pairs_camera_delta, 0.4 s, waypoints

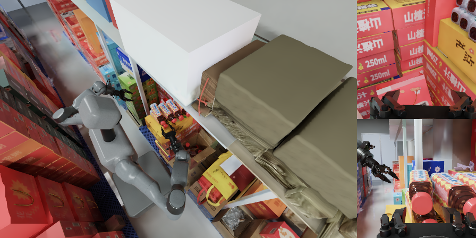R -107 53 1299, -46 -68 57, 88 -39 25, 63. L -424 -203 1510, 80 17 57, 21 81 -54, 89. Camera 1795, 0 -55 -84

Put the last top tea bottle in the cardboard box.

R: position x=-17 y=-20 z=+17 rotation rx=+0.0 ry=-0.5 rz=-0.3 grip=+1
